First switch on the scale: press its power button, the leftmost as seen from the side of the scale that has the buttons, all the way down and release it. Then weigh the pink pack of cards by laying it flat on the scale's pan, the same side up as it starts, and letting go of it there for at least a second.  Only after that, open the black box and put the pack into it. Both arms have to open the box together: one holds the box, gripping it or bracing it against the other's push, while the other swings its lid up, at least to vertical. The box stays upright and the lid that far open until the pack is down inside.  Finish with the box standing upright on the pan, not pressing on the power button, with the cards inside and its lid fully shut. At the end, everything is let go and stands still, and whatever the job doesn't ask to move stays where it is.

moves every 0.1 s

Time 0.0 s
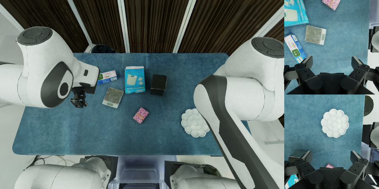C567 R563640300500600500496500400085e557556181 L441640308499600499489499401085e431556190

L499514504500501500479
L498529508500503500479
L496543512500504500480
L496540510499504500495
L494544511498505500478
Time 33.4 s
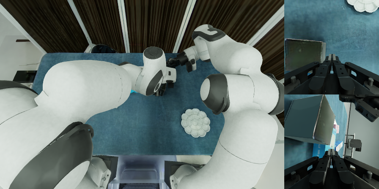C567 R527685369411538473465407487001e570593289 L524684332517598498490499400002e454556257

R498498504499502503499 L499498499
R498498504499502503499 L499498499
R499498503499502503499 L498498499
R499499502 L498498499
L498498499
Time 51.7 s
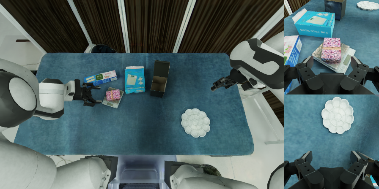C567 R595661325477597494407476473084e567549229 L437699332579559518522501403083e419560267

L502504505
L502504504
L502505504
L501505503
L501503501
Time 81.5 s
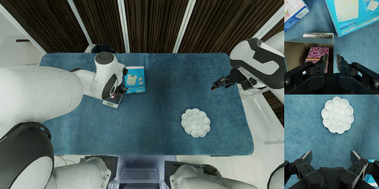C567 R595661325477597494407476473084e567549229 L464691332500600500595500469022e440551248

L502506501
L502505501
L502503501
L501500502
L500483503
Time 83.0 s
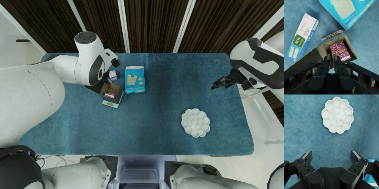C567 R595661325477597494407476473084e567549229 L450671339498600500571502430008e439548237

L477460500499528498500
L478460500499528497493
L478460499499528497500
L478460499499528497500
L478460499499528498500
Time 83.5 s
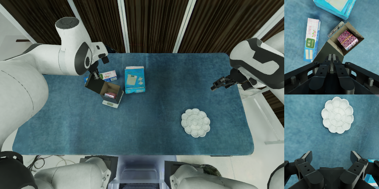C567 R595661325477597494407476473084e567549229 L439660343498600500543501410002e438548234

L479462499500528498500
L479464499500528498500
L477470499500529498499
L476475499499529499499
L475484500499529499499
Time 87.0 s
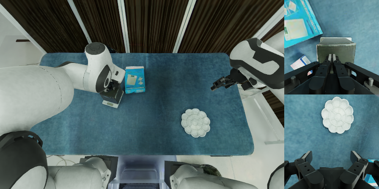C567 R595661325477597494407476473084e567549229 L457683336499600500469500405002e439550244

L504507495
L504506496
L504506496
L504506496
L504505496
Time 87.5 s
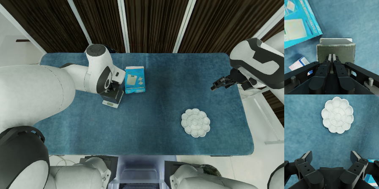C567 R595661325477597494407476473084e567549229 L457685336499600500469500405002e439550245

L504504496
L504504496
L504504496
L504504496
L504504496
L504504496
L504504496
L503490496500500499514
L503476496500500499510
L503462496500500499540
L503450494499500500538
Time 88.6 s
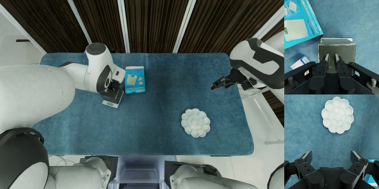C567 R595661325477597494407476473084e567549229 L457682337499600500469500405019e439550244

L503441493500500499540
L503437492500500499540
L504444490500500498540
L504453489500500498536
L504460489500501497524
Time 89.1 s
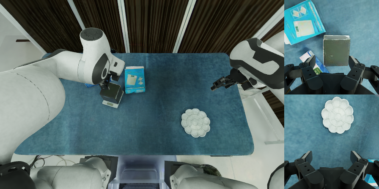C567 R595661325477597494407476473084e567549229 L457666337497600501470500405079e439548234

L504465489499501497512
L504473490499501497500
L504479490499501497500
L504484490499501497500
L504487490499501496500
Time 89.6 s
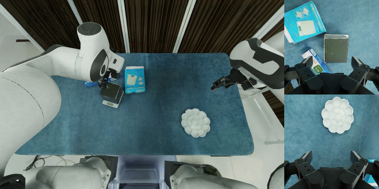C567 R595661325477597494407476473084e567549229 L457661337497600501470500405085e439548230

L504488490499501496500
L504488490499501497500
L502488491499502498500
L501490493
L501494496
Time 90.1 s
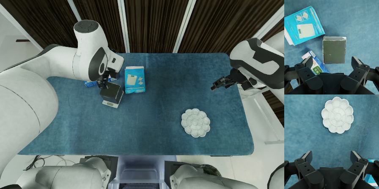C567 R595661325477597494407476473084e567549229 L458658335499600500469500405085e439548227

L500499498
L500504499
L500506499
L500505500
L500504501
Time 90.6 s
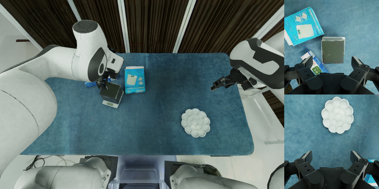C567 R595661325477597494407476473084e567549229 L458658334500600500469499405085e439548226

L501502503
L501502503
L501501503
L501501503
L501502503
L500502502
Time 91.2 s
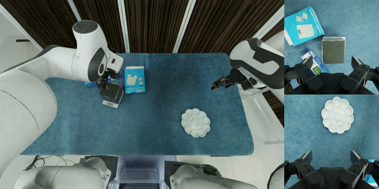C567 R595661325477597494407476473084e567549229 L458658334500600500469500405085e439548226

L500502502
L500502501
L500502501
L500502501
hold
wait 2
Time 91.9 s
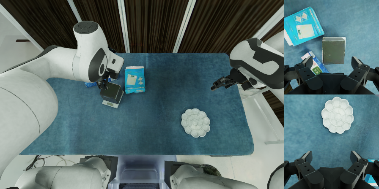C567 R595661325477597494407476473084e567549229 L458659335500600500469500405085e439548227

hold
hold
hold
hold
hold
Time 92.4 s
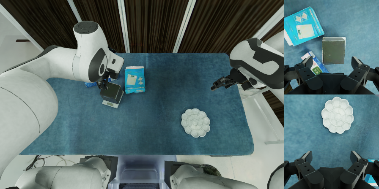C567 R595661325477597494407476473084e567549229 L458659335500600500469500405085e439548227

hold
hold
hold
hold
hold
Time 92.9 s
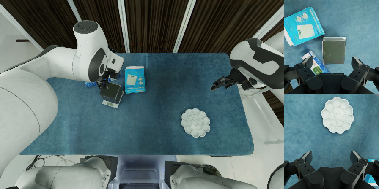C567 R595661325477597494407476473084e567549229 L458658335500600500469500405085e439548227

done
